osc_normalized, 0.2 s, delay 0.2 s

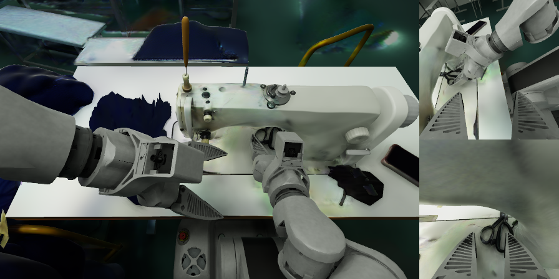R 602 -12 31, 84 -6 -55, -7 -100 1, 63. L 437 128 139, 13 -64 -76, -97 7 -23, 109. Camera 304 145 531, 51 0 -86, 1 -100 0

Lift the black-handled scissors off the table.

[0.012, 0.001, -0.004, 0.000, 0.000, 0.000, -0.08, 0.000, 0.000, 0.000, 0.000, 0.000, 0.000, -0.83]
